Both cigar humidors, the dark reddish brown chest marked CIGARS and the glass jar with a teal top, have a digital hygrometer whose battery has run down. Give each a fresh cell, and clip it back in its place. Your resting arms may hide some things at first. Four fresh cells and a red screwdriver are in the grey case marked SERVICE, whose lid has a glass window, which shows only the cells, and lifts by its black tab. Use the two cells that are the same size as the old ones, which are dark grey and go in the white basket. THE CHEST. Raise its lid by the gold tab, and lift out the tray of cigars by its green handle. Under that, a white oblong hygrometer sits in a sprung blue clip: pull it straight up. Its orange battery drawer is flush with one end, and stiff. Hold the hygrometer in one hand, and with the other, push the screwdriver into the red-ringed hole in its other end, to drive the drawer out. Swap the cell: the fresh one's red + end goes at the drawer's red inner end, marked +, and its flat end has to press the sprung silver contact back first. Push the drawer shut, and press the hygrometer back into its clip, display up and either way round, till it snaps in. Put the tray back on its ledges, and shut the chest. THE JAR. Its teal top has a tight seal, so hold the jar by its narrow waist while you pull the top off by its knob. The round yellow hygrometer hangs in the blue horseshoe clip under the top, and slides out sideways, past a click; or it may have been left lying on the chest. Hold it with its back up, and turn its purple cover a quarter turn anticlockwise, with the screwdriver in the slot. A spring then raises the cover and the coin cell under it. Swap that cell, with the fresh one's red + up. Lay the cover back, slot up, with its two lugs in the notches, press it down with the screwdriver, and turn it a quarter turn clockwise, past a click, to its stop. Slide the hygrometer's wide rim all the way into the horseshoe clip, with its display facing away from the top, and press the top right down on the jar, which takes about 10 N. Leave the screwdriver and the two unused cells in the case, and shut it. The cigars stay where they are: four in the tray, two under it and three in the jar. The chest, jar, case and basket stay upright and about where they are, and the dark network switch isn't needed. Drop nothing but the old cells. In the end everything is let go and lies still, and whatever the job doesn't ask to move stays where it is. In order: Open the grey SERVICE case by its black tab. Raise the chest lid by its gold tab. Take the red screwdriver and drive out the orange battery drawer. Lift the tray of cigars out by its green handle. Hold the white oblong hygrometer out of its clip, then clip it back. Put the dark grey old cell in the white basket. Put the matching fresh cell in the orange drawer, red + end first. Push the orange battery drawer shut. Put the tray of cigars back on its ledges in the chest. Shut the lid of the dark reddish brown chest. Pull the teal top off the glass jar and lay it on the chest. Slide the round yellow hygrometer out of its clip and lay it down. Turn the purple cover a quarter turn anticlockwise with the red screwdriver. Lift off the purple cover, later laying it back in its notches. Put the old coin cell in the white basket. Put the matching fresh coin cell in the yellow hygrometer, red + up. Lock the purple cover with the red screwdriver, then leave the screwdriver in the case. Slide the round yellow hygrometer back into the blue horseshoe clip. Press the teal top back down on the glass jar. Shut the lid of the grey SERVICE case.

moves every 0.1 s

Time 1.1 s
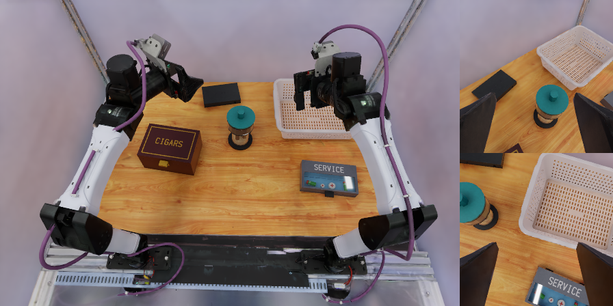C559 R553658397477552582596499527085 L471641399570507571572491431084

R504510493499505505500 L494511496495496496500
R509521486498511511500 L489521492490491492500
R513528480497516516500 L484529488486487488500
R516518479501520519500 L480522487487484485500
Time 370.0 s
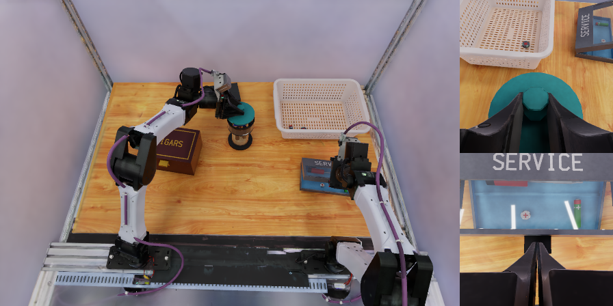C559 R583722356506582557599502487000 L508695409599515504505497400024

R499521491504502499500 L500495501
R499523492504502499500 L501495501
R499516496503502499500 L500495501
R500512501504503499500 L500496501
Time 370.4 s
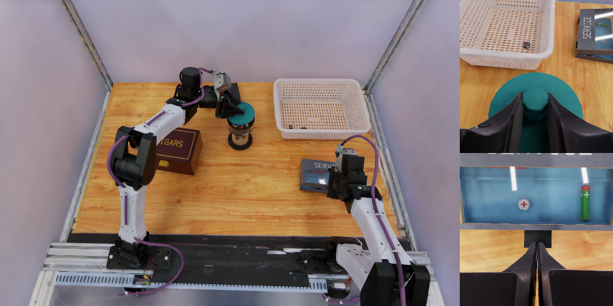C559 R582729352506581558599502487000 L508694409599515504505497400024

R501509504505503499500 L500497500
R501512503504503499500 L500498500
R501511502503502500500 L500498500
R501508503503502500500
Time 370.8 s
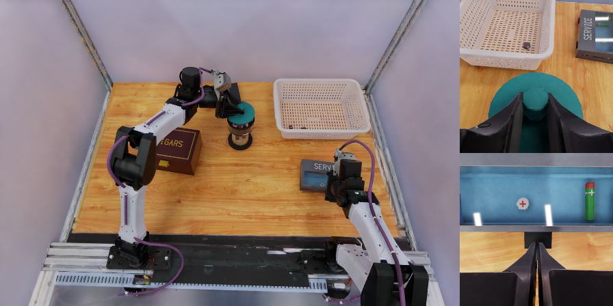C559 R582733351507580560599501487000 L508694409599515504505497400024

R501506503503502500500
R501507503503502500500
R501507502503502500500
R501506502503502500500
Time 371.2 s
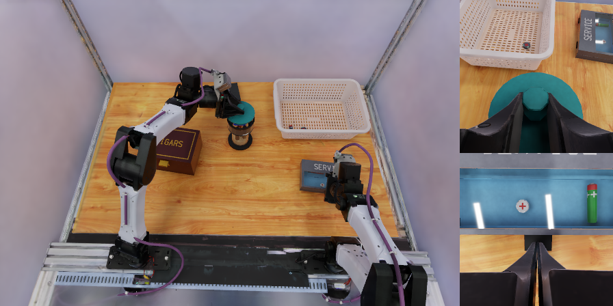C559 R582734352507578562599502487000 L508694409599515504505497400024

R500506500
R500506499
R500506498498502500500
R500506497497502500500
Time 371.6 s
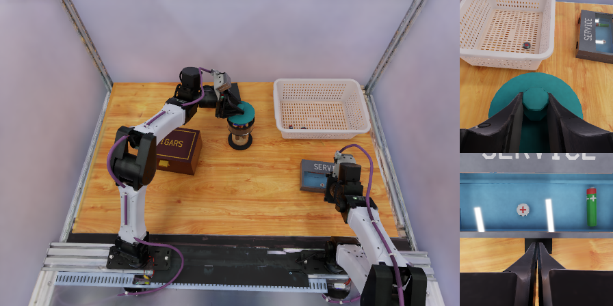C559 R582734353507576565599502486000 L508694410599515504505497400024

R501506497497502500500
R500506497497502500500
R500506496497501500500
R500505495
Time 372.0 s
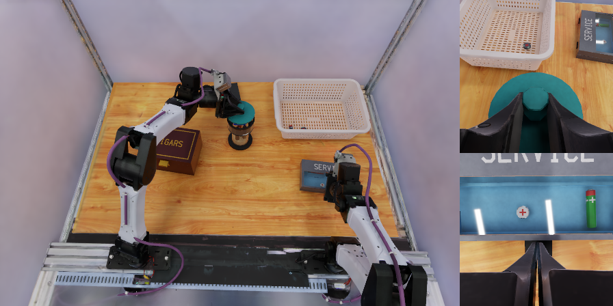C559 R582734353508576565599502485000 L508694410599515504505498400024

R500505495497501500500
R500506494497501500500
R500492491497500500500 L501499500
R500478489497500500500 L501500500
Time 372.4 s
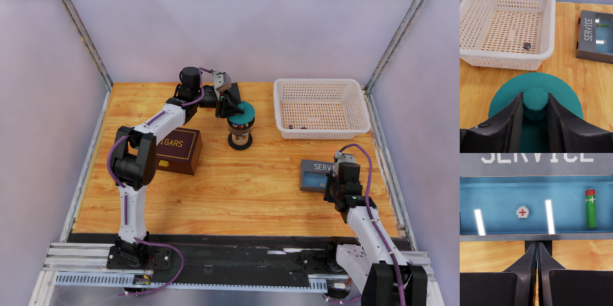C559 R582734353509576565599502485000 L508694410599515504505498400024

R500465483497500500500 L502500500
R500454483 L502500499
R500460489 L502501500
R500468484 L502502499
